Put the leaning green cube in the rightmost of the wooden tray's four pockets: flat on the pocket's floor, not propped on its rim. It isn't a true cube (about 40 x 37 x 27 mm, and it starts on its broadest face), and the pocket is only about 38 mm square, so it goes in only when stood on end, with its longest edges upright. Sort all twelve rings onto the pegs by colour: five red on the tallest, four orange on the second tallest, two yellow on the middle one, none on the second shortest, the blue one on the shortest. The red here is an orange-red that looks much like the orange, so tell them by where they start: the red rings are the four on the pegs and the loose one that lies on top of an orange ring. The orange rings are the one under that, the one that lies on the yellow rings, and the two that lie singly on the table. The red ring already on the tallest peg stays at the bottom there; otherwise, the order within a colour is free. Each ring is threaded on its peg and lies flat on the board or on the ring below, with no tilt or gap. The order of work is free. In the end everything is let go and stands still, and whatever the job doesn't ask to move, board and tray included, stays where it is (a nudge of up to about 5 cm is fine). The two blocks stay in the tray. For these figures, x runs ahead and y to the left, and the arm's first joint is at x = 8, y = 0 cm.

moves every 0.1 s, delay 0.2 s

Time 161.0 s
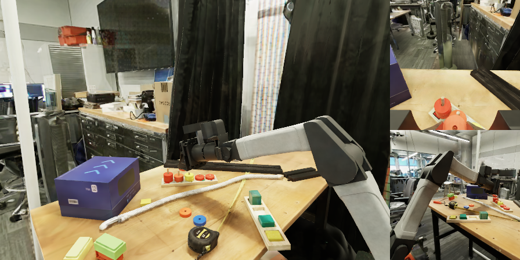C514 R487582435434528569572500569032

R504509501498501498490
R502508500498500498490
R501506499
R501503499
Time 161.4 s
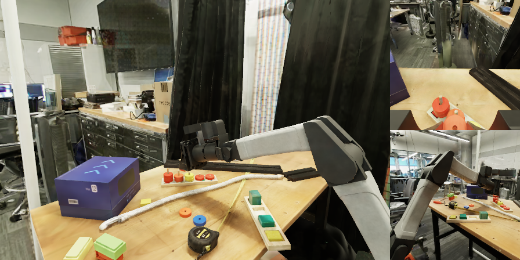C514 R488583435435530570573500569032

hold
hold
hold
R499495500
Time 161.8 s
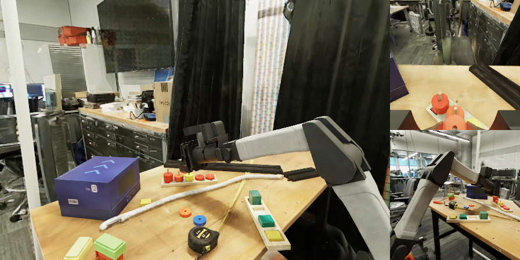C514 R489585435435531569573500568032

R498490501502500501490
R495490504503500501490
R492488507504500502490
R489490510503500502490
R488495511503500502490
R490502509
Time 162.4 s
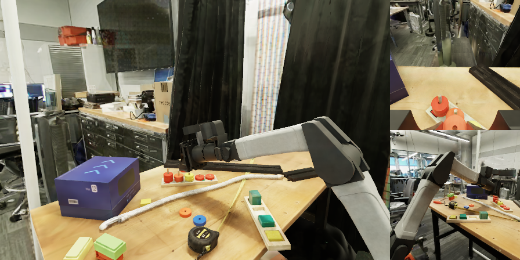C514 R488584436435530570573500568032

R492509507500500500490
R493508506
R493504506
R493500504499501503490
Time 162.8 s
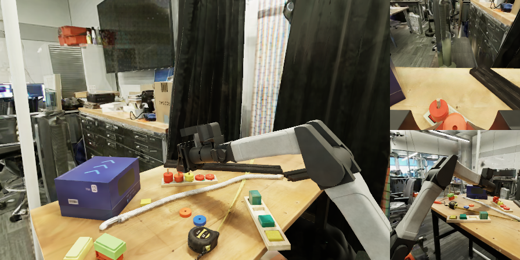C514 R486587439435531569573500568032

R491500503496502506490
R494502505502499500490
R498504506508497492490
R497504503503499497490
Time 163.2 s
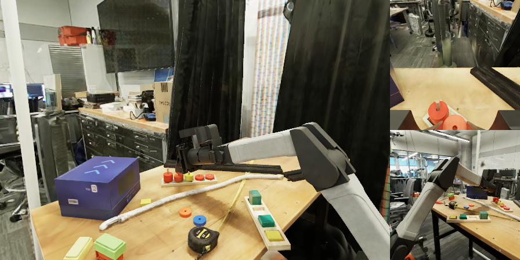C514 R484587440435530570573502568032

R494504501495502505490
R496504502499500501490
R499504504506497494490
R497504502502499498490
